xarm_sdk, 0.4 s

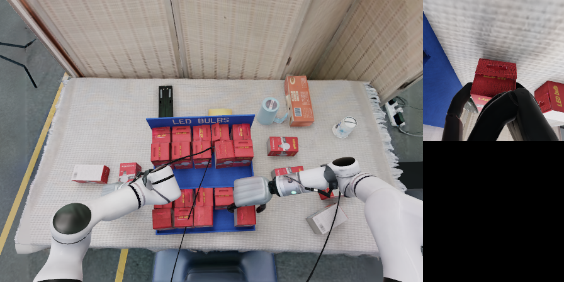R 304 -110 120, -65 0 -76, 0 100 1, 70, tips -37 86 127, -48 144 137, -41 83 78, -53 81 63, -67 76 50. L 382 295 56, 58 -10 -81, -7 98 -17, 57, tips 31 84 128, 50 131 142, 41 79 82, 51 81 63, 66 81 50. Camera 217 -2 872, 40 0 -92, -1 -100 0
right.set_servo_cartesian([304.0, -109.8, 120.2, 179.6, -40.2, -179.6])
right.set_gripper_position(584)
right.move_thumb(-36.7, 85.5, 127.1)
right.move_index(-47.9, 143.7, 136.8)
right.move_middle(-40.6, 82.7, 78.2)
right.move_ring(-53.5, 80.9, 63.3)
right.move_little(-67.2, 76.0, 50.3)
left.set_servo_cartesian([382.2, 295.3, 55.8, -167.9, 34.0, -169.1])
left.set_gripper_position(476)
left.move_thumb(31.2, 84.3, 127.5)
left.move_index(50.5, 130.9, 141.7)
left.move_middle(41.3, 78.5, 82.4)
left.move_ring(51.1, 81.4, 63.4)
left.move_little(65.7, 80.9, 50.2)

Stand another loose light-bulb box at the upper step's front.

right.set_servo_cartesian([332.9, -142.2, 151.9, 176.6, -40.0, -197.4])
right.set_gripper_position(733)
right.move_thumb(-37.9, 81.3, 130.2)
right.move_index(-47.2, 149.5, 136.5)
left.set_servo_cartesian([406.5, 305.6, 113.0, -173.7, 30.9, -195.9])
left.set_gripper_position(314)
left.move_thumb(31.3, 84.1, 127.8)
